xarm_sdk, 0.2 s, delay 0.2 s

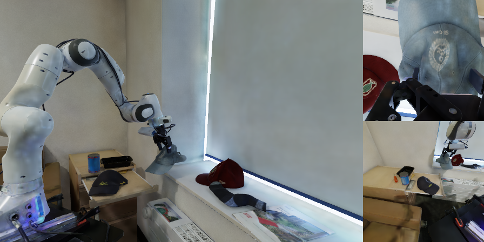R 659 -181 194, 28 -14 -95, 39 92 -2, 79. Camera -405 -812 516, 89 44 -11, 45 -89 2
arm.set_servo_cartesian([658.8, -180.7, 194.1, -178.6, 18.2, 157.5])
arm.set_gripper_position(780)

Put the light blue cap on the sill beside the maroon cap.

arm.set_servo_cartesian([728.8, -227.4, 187.3, -179.8, 18.0, 156.6])
arm.set_gripper_position(386)
